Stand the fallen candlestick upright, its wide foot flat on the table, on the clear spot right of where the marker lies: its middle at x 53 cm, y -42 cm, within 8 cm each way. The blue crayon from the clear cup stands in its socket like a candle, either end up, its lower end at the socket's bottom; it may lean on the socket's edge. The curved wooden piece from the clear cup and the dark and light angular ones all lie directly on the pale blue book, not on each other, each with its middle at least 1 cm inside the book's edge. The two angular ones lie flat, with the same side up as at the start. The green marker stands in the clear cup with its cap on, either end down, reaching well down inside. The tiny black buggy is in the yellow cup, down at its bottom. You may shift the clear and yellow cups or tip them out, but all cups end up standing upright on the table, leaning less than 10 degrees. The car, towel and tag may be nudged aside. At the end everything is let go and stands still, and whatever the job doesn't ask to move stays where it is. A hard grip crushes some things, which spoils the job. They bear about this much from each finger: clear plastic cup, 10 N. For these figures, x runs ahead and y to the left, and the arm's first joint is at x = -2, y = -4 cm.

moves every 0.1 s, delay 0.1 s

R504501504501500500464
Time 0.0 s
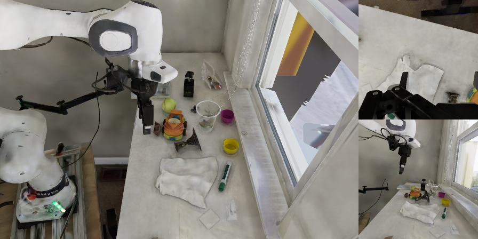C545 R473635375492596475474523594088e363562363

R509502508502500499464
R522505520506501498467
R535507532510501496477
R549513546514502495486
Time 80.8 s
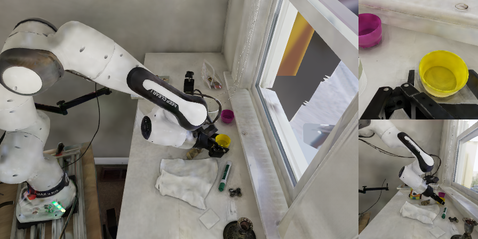C545 R544678397577557529535500406072e416568372

R477466491
R472453490
R468444490499500501500
R471452489492495501477
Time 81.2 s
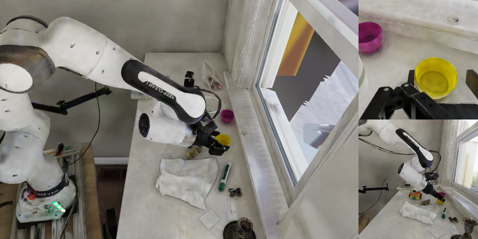C545 R542669394577556530536500407072e410566372

R475464486486490502477
R480482482478485503480
R485495480472481505490
R489502479470478505500
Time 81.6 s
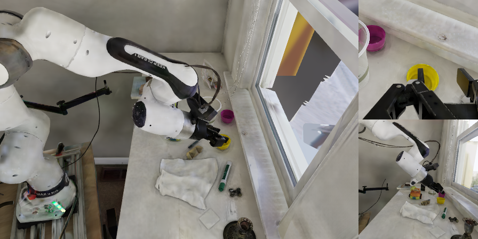C545 R540660389573562529549482415049e402563371

R491504478468476505500
R492503475469475505500
R493503474470474505500
R493503472469468506500
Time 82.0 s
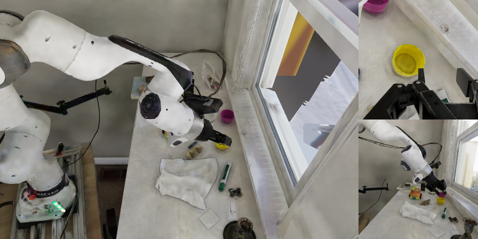C545 R541661383564573524569458441049e402563370

R493504471468464507500
R495504466465457508500
R498502464463451509500
R503502459462440511500
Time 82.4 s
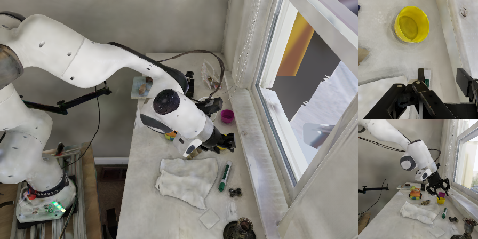C545 R540663374551584520586450491049e403563368

R508503455461433513500
R512505452464426515500
R515506450466423517500
R516507454473426518500
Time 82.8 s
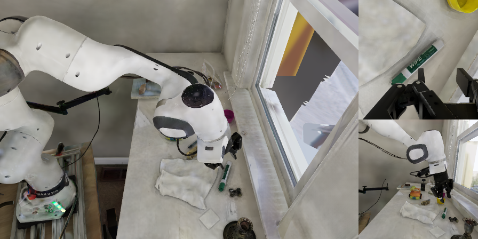C545 R541663360528595512570471566049e410566365

R517506457478430518500
R516505464485441516500
R514504469489450514500
R512502478493464511500
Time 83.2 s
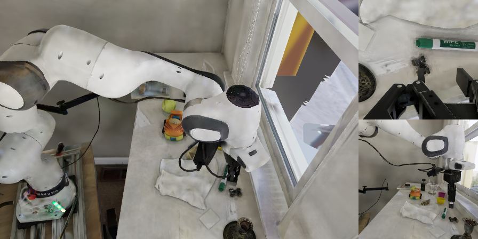C545 R544665349507600504518494598049e422572362

R509500484495474508500
R507498491497484505500
R504496495498491503500
R502496497498495502500
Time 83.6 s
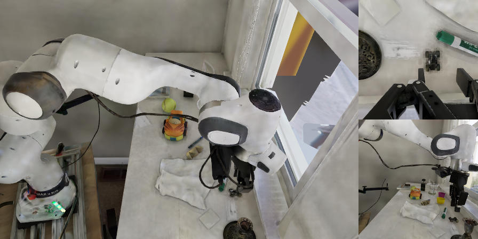C545 R547666346501600502498498600049e429576361

R500496498498497502500
R499496498498497502500
R499496498
R500497498
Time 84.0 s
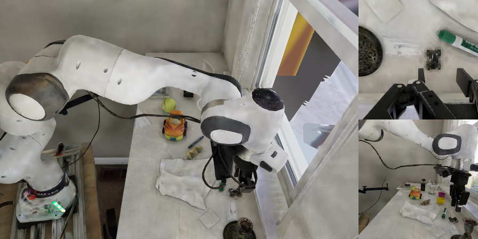C545 R547666346500600501496499600049e429576361

R500498499
hold
hold
hold
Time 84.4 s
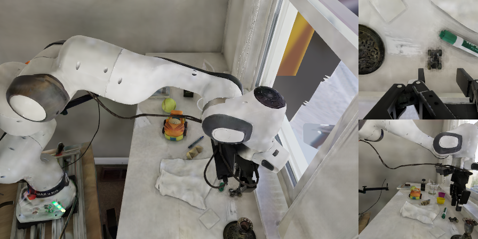C545 R547665345499600500495500600049e430577360

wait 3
R499505500
R499510501
R499523502500499499500
R499534503500498499500
R500540502
